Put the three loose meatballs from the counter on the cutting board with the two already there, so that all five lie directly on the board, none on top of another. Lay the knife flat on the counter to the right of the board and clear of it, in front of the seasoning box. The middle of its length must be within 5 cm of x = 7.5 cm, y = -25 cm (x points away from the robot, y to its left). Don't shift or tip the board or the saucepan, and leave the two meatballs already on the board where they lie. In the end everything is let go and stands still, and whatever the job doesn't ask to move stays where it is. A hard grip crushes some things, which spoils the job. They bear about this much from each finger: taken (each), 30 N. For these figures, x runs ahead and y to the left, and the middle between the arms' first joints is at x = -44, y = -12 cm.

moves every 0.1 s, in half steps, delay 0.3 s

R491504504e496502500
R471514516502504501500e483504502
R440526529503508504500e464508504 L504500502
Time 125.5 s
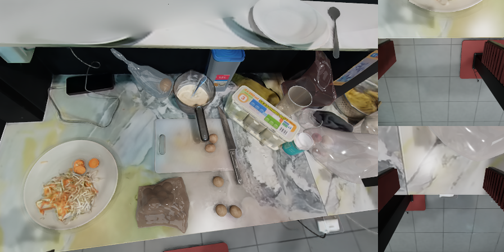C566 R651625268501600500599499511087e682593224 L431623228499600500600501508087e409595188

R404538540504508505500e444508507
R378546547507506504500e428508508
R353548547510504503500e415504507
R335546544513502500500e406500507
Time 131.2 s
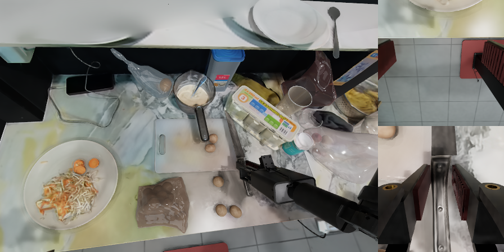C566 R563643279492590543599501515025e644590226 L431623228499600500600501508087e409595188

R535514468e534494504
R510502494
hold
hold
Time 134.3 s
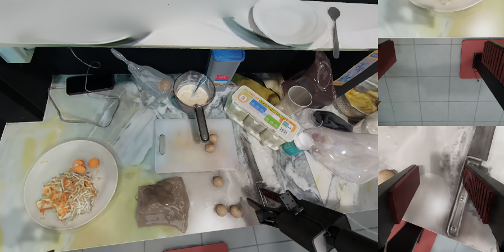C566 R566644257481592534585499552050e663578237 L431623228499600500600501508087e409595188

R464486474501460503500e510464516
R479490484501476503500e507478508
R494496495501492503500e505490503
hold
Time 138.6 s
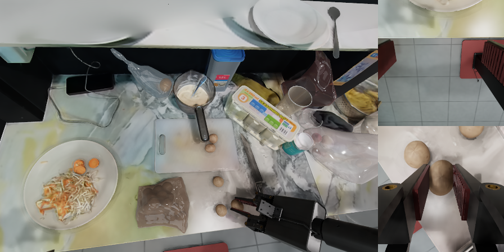C566 R552645254464591521548499588025e665564243 L431623228499600500600501508087e409595188

R498496625e471496503
R502496621e471496503
R507498607496504503500e474496502
R511500587495504504500e478496502
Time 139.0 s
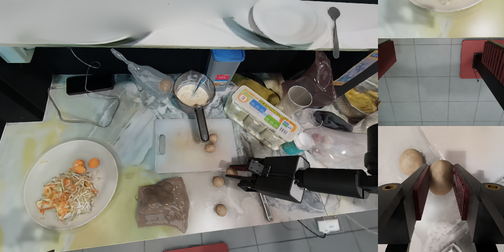C566 R550645279466591522547496588025e661563244 L431623228499600500600501508087e409595188

R510502566e486496502
R507502538e488498501
R502500514e496500500
hold
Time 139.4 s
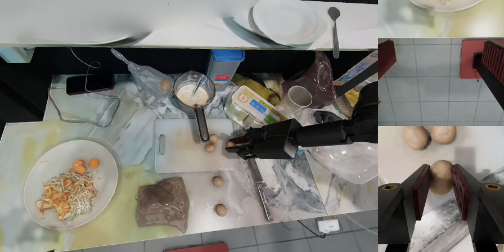C566 R552645300465591521548498588025e656563244 L431623228499600500600501508087e409595188

hold
hold
hold
R500510500
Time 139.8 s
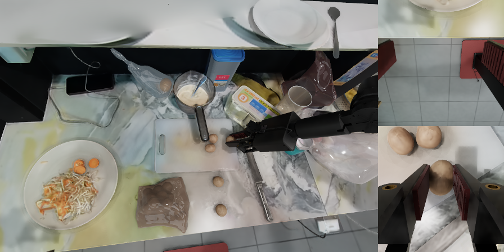C566 R552645303465591521549499587025e655562244 L431623228499600500600501508087e409595188

R500520500
R501524498
R501522498
R500516500
R500514500
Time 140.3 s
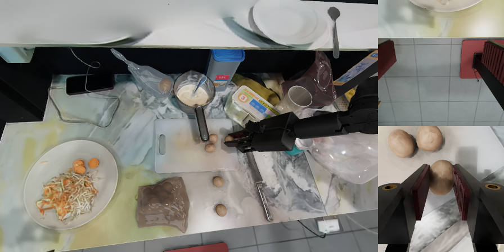C566 R551646303464591521549499587025e654563244 L431623228499600500600501508087e409595188

R500508500500500500517
R501504498500500500517
R500500500500500500516
R500498500500500500506
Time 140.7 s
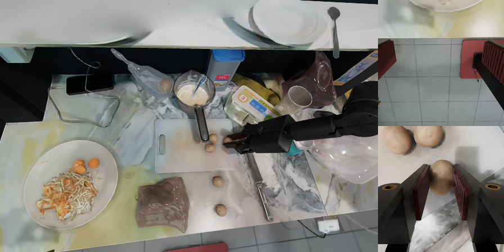C566 R551649303464591521549499587027e654564243 L431623228499600500600501508087e409595188

R503486499500500500509
R506476497500500500508
R508472497500500500506
R510472498
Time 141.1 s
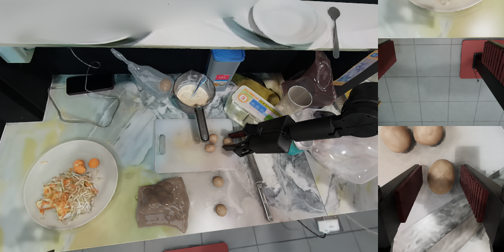C566 R551649303464591521549499587045e654564243 L431623228499600500600501508087e409595188

R508472497
R504484500
R502496501
hold
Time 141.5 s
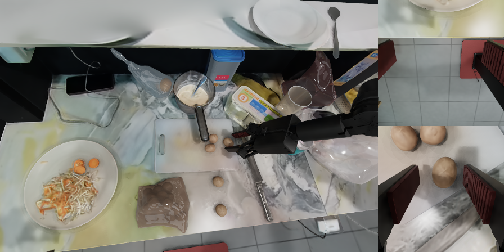C566 R552645301464591520548500588050e656563244 L431623228499600500600501508087e409595188

hold
R490500481e498504499
R469502434499498497500e494514495
R448500383e487524491
R442498357e487532486
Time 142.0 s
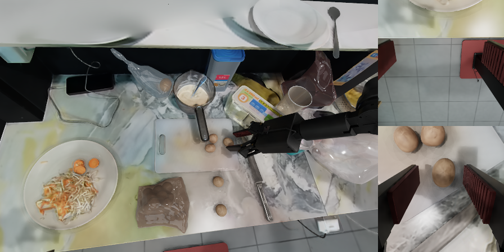C566 R552643301464591521549499587050e656563244 L431623228499600500600501508087e409595188

R449492365502496501500e487530486
R469492409e491520491
R488496462e497508496
R497500492
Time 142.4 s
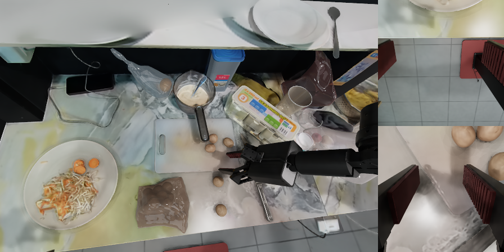C566 R543642279465591521549499587050e655566243 L431623228499600500600501508087e409595188

hold
hold
hold
R500512500499502502495
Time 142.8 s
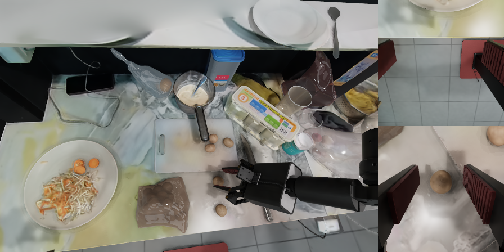C566 R540641270464591520547499588050e653568242 L431623228499600500600501508087e409595188

R501524498499502502495
R502530496
R501524498
R501522498500500500495
R500520500500500500495
R501520498501498498495
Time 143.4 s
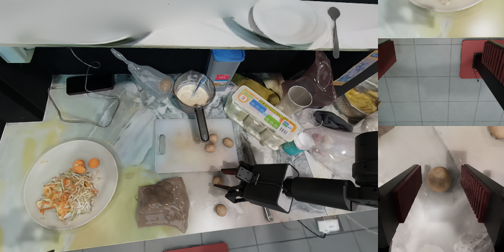C566 R541645271464591521549500587045e654570241 L431623228499600500600501508087e409595188

R500518500
R500516500
R500512500500500500495
R501508498500500500495
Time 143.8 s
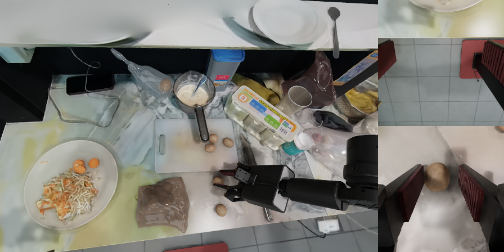C566 R541649271464591521548499587040e654572240 L431623228499600500600501508087e409595188

R501504498500500500495
R500502500500500500495
R499500502500500500495
R500500500500500500495
